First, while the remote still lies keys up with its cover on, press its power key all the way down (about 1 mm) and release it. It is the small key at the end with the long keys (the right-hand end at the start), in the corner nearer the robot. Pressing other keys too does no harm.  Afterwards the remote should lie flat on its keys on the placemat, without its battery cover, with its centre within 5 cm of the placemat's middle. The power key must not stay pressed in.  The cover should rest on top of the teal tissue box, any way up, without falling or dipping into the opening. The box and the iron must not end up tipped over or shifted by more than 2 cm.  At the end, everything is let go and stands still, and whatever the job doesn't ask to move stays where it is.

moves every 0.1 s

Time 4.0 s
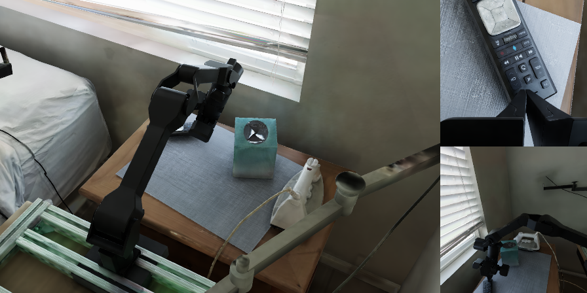C546 R490726493472593526534485593000

R499506498
R499505498
R499505498
R499506497
R499505498
R499504498
R499506498
R499505498
R499505498
R499506497
R499505497
R499505498
R499496498
R499487498
R488488499496494490540
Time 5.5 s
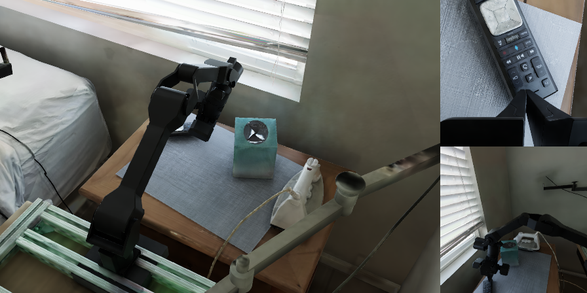C546 R490725493472593524534486593000

R477490502494489481540
R471497503492486476540
R472500501491486477528
R473503501491486477510
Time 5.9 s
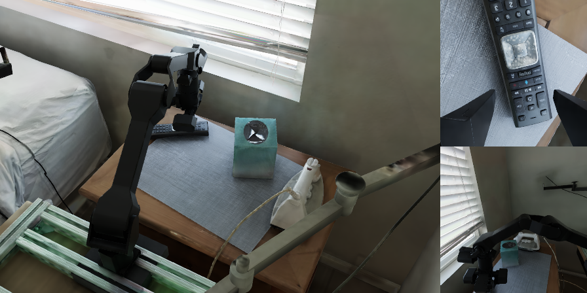C546 R480722493497599512513489598054

R473505501491486476500
R477506501492488480500
R483505501494491485500
R494512501497495493500
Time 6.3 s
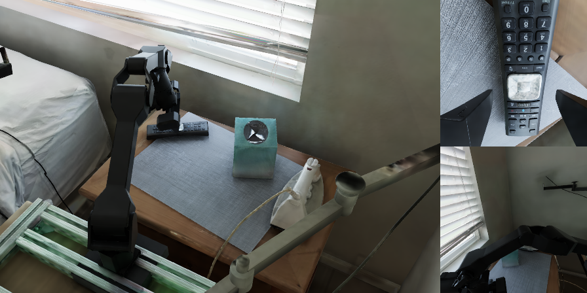C546 R471725494524597503493499600059

R503519501499498497500
R506521500
R505518500
R503510500
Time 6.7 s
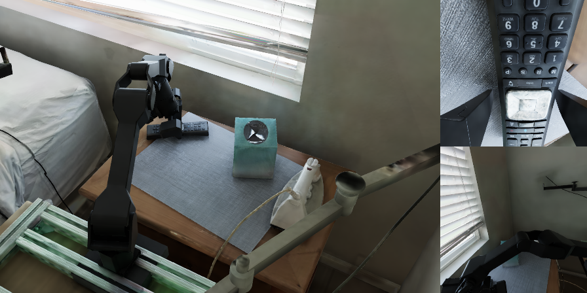C546 R472732494525597502492500600059

R501504500
hold
hold
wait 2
R500501500500500500492
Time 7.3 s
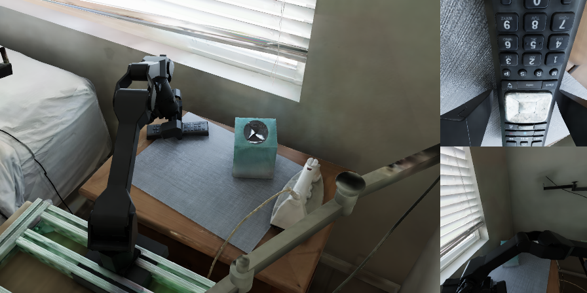C546 R473732494525597503492499600055

R501502499500499500492
R500502499500499500485
R500502499500500500485
R500502499499501500485
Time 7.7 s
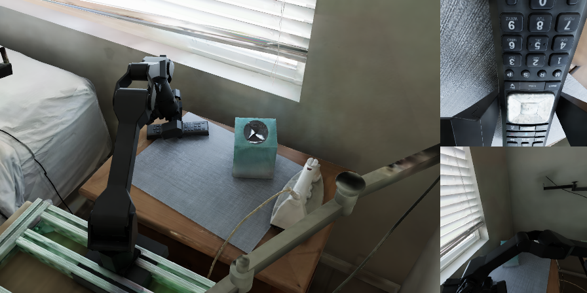C546 R473732494525597503491499600044

R500500500500500500485
R500501499500500500492
R500502499500500500492
R501494497499503505492
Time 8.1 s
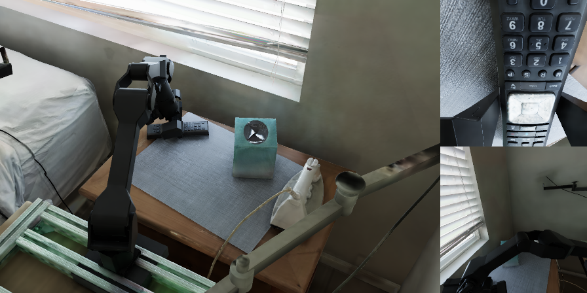C546 R473732494525597503492499600043

R502486494499505509490
R503479492501516516490
R502476490501525519490
R503477491504530521490
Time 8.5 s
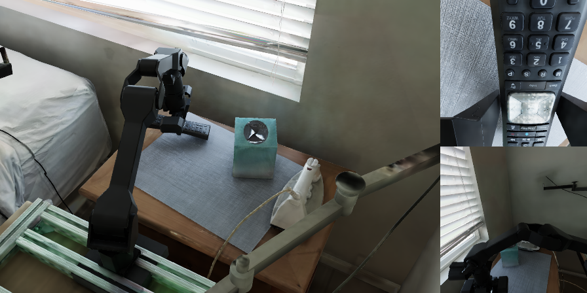C546 R473726491507600500512499599043

R504481492505530520490
R504484493508530520490
R504484493510530519490
R505485494512530518490
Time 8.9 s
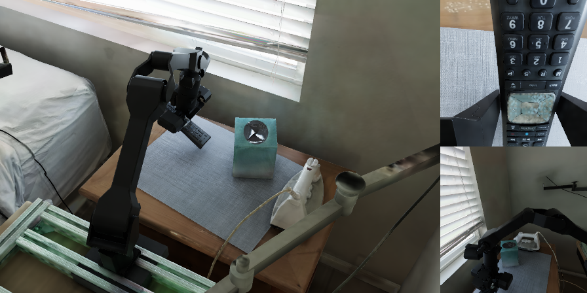C546 R476719487480597514557500582043

R505485495513530517490
R506485495515530515490
R506485495517530513490
R507487496518530511490
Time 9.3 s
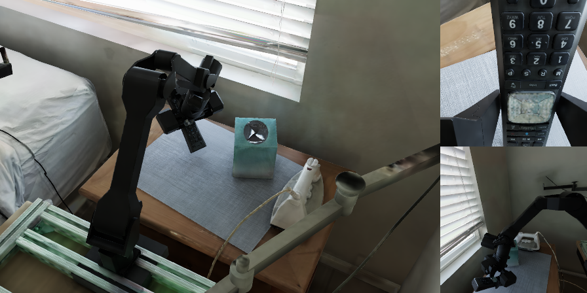C546 R478714485474588540584500555043

R507487497519530510490
R509488496521530507490
R510489496521530506490
R510491497522530503490
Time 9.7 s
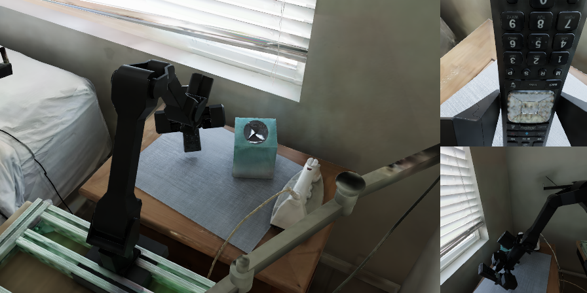C546 R482710483493569572600500510043

R511493497522530501490
R510494497524525499490
R512496496526521498490
R511498497525511496490
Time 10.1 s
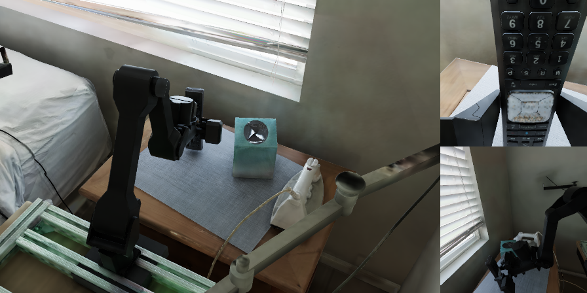C546 R486709482521541589597500477043

R511498497523504495490
R506498498513500497490
R501498499505500499490
R500496501
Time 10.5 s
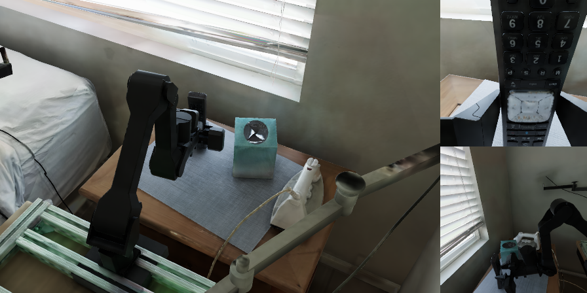C546 R488709481524527593597500475043

R500498500
R500498501
R500497501
R500498501
hold
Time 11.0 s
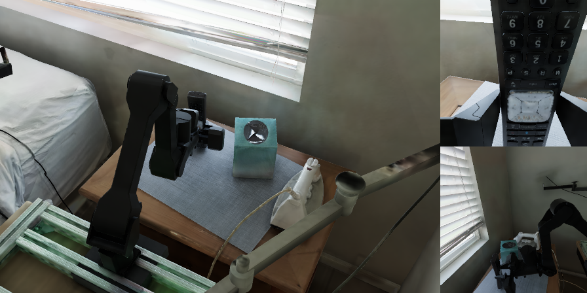C546 R488709481524526594597500476043

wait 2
R500503500
R500506500
R500506500
R501505501
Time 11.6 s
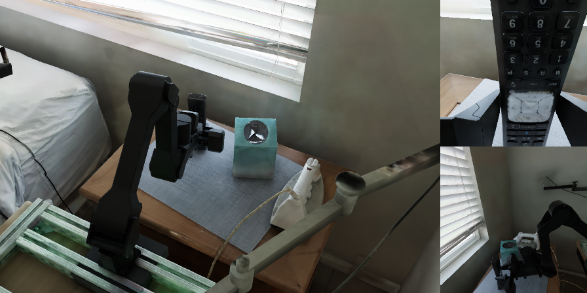C546 R488711481524526594597500476043

R501502501
R500502500
R499502500500500500520
R500501500500500500520
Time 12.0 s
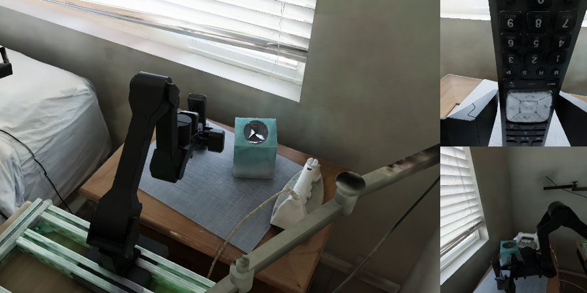C546 R488711481524525594597500475057

R499501500500500501514
hold
hold
hold
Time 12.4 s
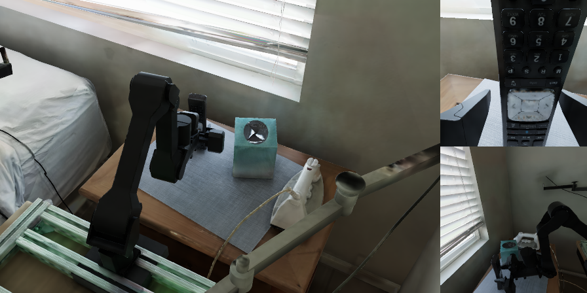C546 R488711481524526594597500475063

hold
R500492500488499503508
R500483500476499505508
R499479499464499508500
R500474499460499509500
